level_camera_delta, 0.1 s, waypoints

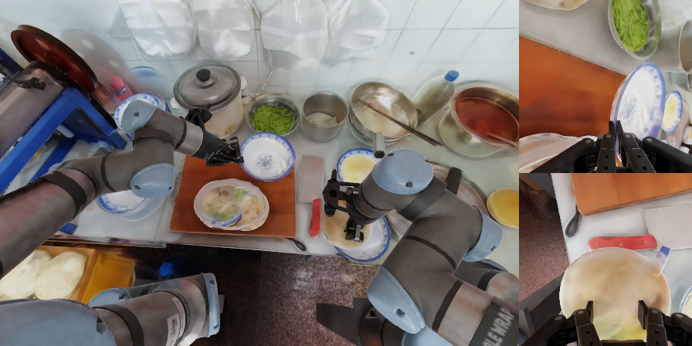R 218 650 174, 0 100 0, 24 0 97, 55. L -84 609 357, 58 80 14, 79 -59 18, 6. Camera 744, -3 89 45, 100 4 0

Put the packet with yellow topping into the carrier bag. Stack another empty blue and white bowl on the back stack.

R476496505500504500459 L468493493500488500495
